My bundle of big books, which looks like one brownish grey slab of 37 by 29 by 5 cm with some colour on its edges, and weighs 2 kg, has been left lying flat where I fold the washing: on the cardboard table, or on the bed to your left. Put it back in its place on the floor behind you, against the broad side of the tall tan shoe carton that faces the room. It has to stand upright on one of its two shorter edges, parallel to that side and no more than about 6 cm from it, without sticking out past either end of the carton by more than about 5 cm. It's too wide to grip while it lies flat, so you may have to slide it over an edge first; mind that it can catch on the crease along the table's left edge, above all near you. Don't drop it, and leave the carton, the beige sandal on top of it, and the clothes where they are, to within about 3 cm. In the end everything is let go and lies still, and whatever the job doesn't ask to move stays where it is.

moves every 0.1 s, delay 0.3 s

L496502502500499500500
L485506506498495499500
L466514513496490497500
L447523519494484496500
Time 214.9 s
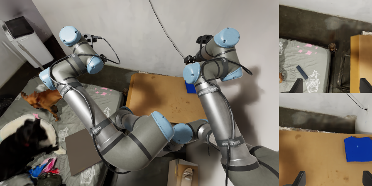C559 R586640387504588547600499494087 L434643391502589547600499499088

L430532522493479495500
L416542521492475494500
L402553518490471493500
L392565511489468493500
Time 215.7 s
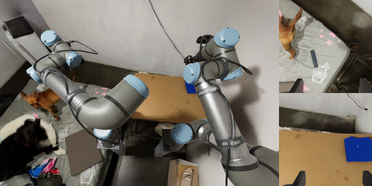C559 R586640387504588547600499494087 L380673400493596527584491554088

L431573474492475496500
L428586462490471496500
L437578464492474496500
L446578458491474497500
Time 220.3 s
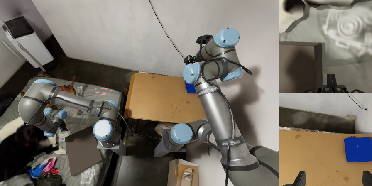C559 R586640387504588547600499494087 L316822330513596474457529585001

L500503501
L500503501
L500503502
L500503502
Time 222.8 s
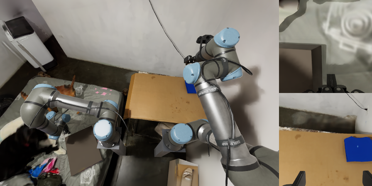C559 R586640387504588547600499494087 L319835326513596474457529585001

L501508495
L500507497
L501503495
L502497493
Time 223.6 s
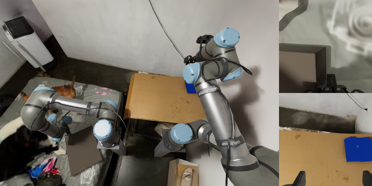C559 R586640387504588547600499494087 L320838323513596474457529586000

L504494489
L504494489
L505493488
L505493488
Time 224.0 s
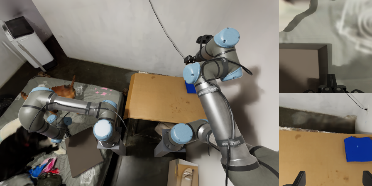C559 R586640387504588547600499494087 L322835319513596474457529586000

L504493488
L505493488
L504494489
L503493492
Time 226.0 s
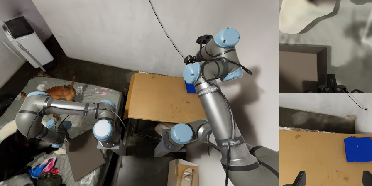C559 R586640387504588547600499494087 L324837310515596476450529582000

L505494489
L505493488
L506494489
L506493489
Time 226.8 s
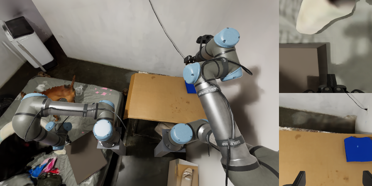C559 R586640387504588547600499494087 L328834304515596475450529582001

L498502503
hold
hold
L501502498
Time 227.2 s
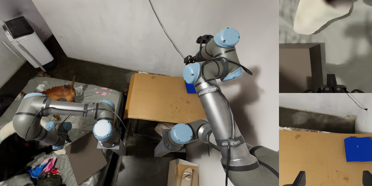C559 R586640387504588547600499494087 L326835305515596475450529582001

L502505497500498500500
L503508496500497500500
L502509496500496500500
L502508495
L502507495500497500500
L503501495
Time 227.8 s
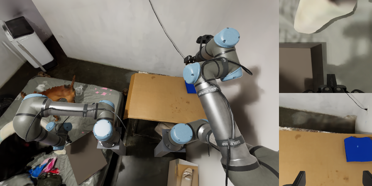C559 R586640387504588547600499494087 L327838304516596476448529580001

L503496495
L505492493
L504491490
L507492487
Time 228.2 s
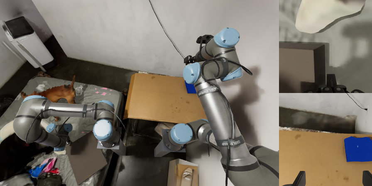C559 R586640387504588547600499494087 L329839303517596476446529579001

L508492486
L506494489
L506494489
L506493489
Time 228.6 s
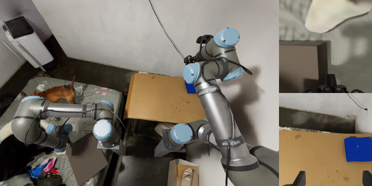C559 R586640387504588547600499494087 L331836299516596477446529579000

L507493488
L507493489
L507493488
L507494489
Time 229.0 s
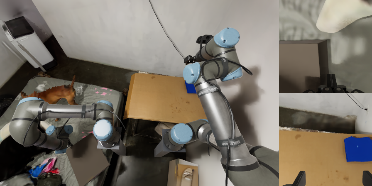C559 R586640387504588547600499494087 L333834296516596477446529579000

L505494491
L504493493
L501495497500498500500
L497499503500496500500
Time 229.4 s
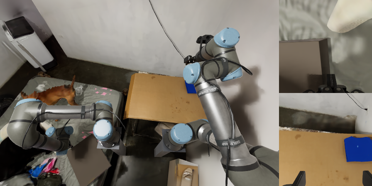C559 R586640387504588547600499494087 L335833293516596477446529579000

L495507502500495500500
L495512500500496500500
L496516496
L496516496500498500500
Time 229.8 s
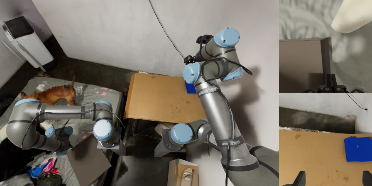C559 R586640387504588547600499494087 L335832293517596477443529577001

L496515496500498500500
L497512497
L501503496
L504496494
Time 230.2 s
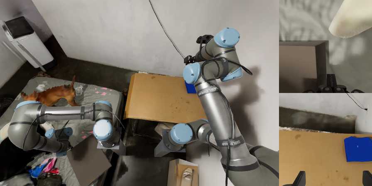C559 R586640387504588547600499494087 L333838291518596478440529575001

L506492491
L506491490
L509491488
L509491488
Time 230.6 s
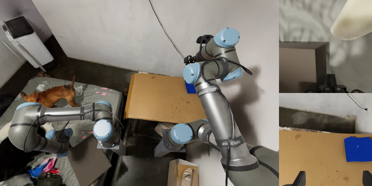C559 R586640387504588547600499494087 L334838290518596478440528575000

L507494490
L507494490
L508494489
L508494489
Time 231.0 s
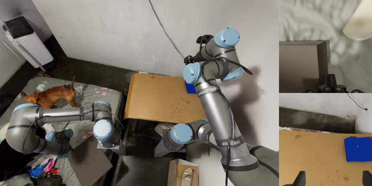C559 R586640387504588547600499494087 L337836286518596478440528575000

L507494489
L508493488
L508493490
L506493492
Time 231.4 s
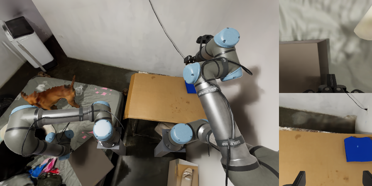C559 R586640387504588547600499494087 L339834283518596478440528575000

L504493494
L501496497499497500500
L497500502499495500500
L495507502499494500500
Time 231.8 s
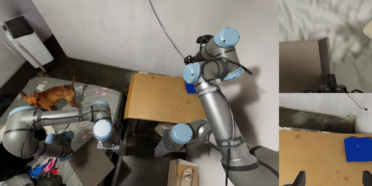C559 R586640387504588547600499494087 L342832280518596478440528575000

L496512499500496500500
L497515496
L497515496500498500500
L496516496500498500500
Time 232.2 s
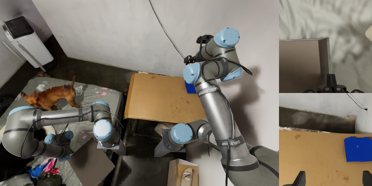C559 R586640387504588547600499494087 L340834280519596478435529571001

L497512497
L501504495
L505496495
L507492492
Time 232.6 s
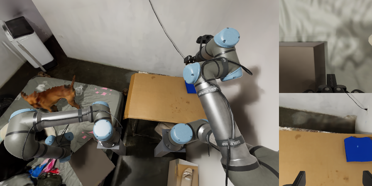C559 R586640387504588547600499494087 L339839279520596479434529569001

L508491491
L510491489
L511492488
L508493490
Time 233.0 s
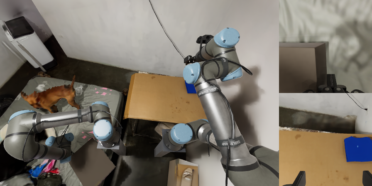C559 R586640387504588547600499494087 L341837277520596479434529569000

L508494490
L508494490
L509494490
L508494491
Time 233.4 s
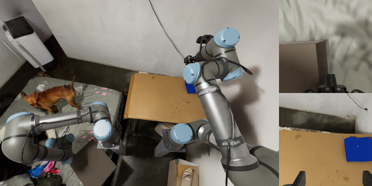C559 R586640387504588547600499494087 L344835274519596479434529569000

L508493491
L509494491
L507493492
L506492493
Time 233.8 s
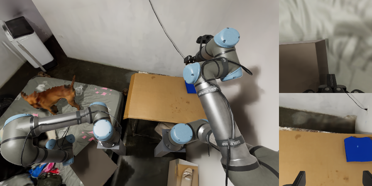C559 R586640387504588547600499494087 L347834271520596479434529569000

L503490497
L499490501
L496488504
L495485505
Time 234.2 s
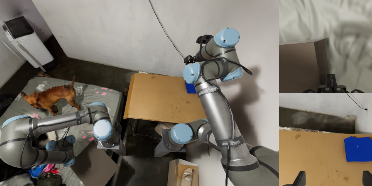C559 R586640387504588547600499494087 L349831269520596479434529569001

L495483505
L495484505
L496489503
L498494502
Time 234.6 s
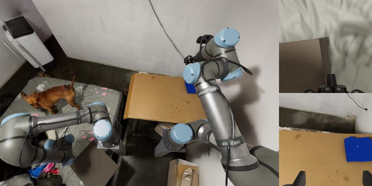C559 R586640387504588547600499494087 L347826270520596479434529569001

L499498501
hold
hold
hold
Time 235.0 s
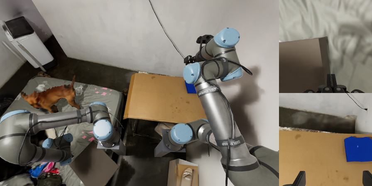C559 R586640387504588547600499494087 L347824271520596479434529569001

L500496497501498499500
L503487489502493497500
L507474479503487495500
L511462471503482493500
L517454468504479492500
L521450469505478492500
L522451473505480493500
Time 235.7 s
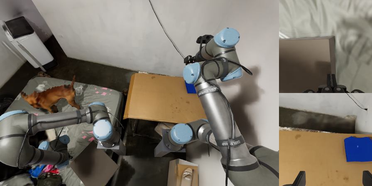C559 R586640387504588547600499494087 L349816265528595485427531561001

L521458480504483494500
L515472488503489496500
L507487495501495498500
L501497499
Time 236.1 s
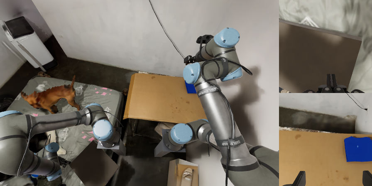C559 R586640387504588547600499494087 L357799256538592500417535543001

hold
hold
hold
L502502497501498499500
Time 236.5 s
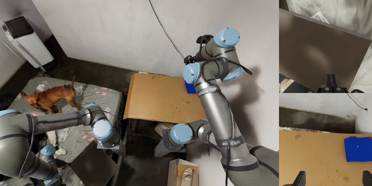C559 R586640387504588547600499494087 L359796255540592502416536540001

L509505490502492497500
L518510480504483494500
L529515471506474491500
L538518465508467488500
L547518463510461486500
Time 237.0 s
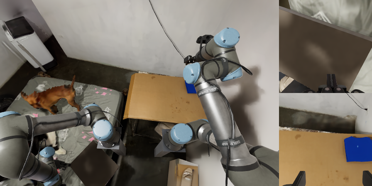C559 R586640387504588547600499494087 L361797252542590508414538533001

L553517462511456484500
L559515464513452482500
L562511468515451480500
L563507472518451480500
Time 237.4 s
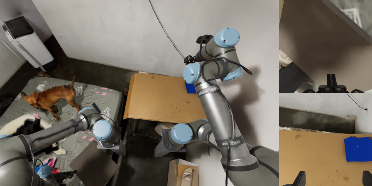C559 R586640387504588547600499494087 L377803239545580539414550497001

L561502476520452481500
L559499479521454482500
L555495483521457483500
L550494486521462484500
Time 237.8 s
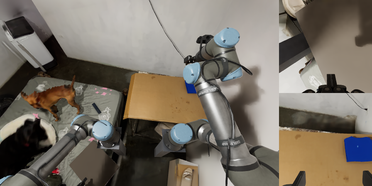C559 R586640387504588547600499494087 L400806228525558578442573465001

L543492489520467487500
L536493491517474490500
L527494493513480493500
L517497496508488496500
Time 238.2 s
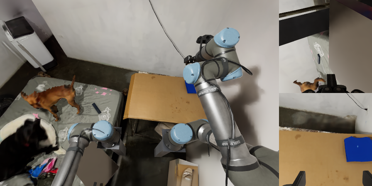C559 R586640387504588547600499494087 L420803223487530595479592468001

L507499499504494498500
hold
hold
hold
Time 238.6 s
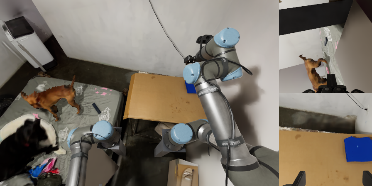C559 R586640387504588547600499494087 L426802221474522594488596475001

hold
L504507498502498500500
L513526491506493498500
L525550485511486496500
L533569486515481494500
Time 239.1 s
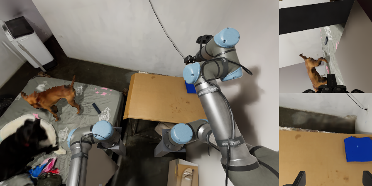C559 R586640387504588547600499494087 L426802221474521594488596475001

L534573494517479494500
L528566502516482495500
L518545505511488497500
L508521503505495499500
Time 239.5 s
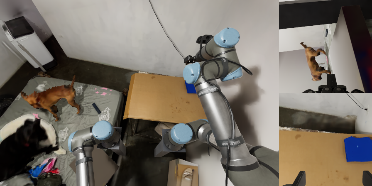C559 R586640387504588547600499494087 L437824217456508589497599490001

L502505501
hold
hold
hold
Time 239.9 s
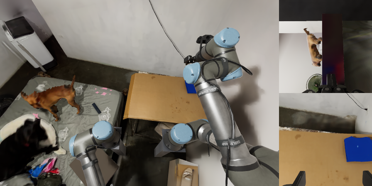C559 R586640387504588547600499494087 L441835218447500584500600500001

hold
L500500500500500500540
L500500500500500500540
L500500500500500500540
L500500500500500500540
L500500500500500500540
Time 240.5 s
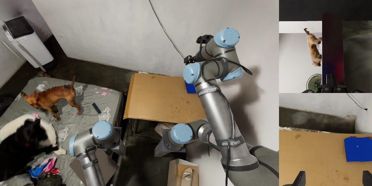C559 R586640387504588547600499494087 L441835218447500584500600500015

L500500500500500500529
L500500500500500500516
hold
hold
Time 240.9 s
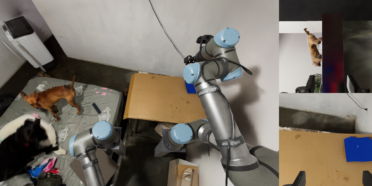C559 R586640387504588547600499494087 L441835218447500584500600500068

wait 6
L496500505
L492501509
L489501513
L490501510
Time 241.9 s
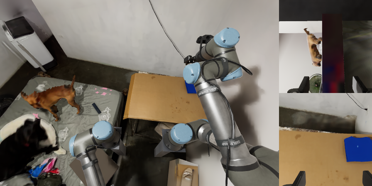C559 R586640387504588547600499494087 L441835218447500584500600500070

L490501511500499500500
L491501509
L491501508
L491500507
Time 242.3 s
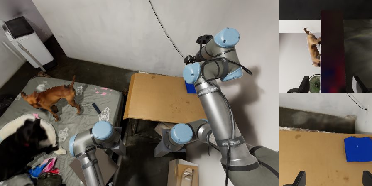C559 R586640387504588547600499494087 L437836223446500584500600500070

L491500507
L492499506
L493500505
L493499505
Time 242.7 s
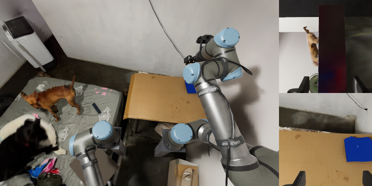C559 R586640387504588547600499494087 L434836227446499584500600501070

L494500505
L495499504
L495500503
L495499503
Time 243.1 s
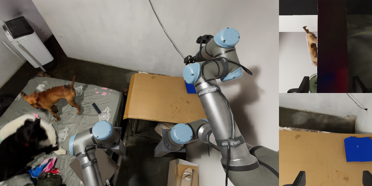C559 R586640387504588547600499494087 L431836229446499584500600501070

L496500502
L497499502
L498500501
L497499501
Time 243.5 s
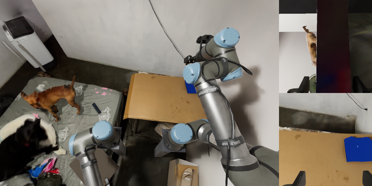C559 R586640387504588547600499494087 L429836231446499584500600501070

L498500500
L497500501
L498500501
L498499501
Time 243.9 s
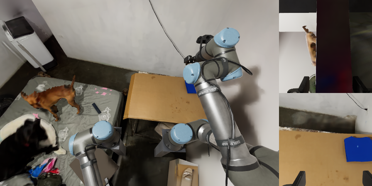C559 R586640387504588547600499494087 L428836231446499584500600501070

L498499501
L498499500
L498500500
L498500500
